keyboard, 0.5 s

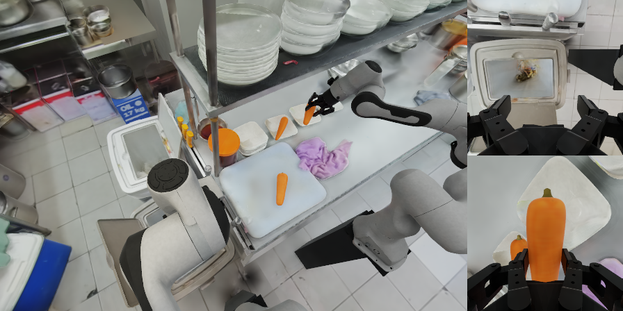R 414 817 758, -41 90 13, 83 43 -36, 42. L -99 650 155, 1 100 -1, 54 -1 -84, 85. Camera 946, 2 86 51, 100 -2 0

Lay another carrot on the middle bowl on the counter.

R> d7 f37 w28 j1 x40
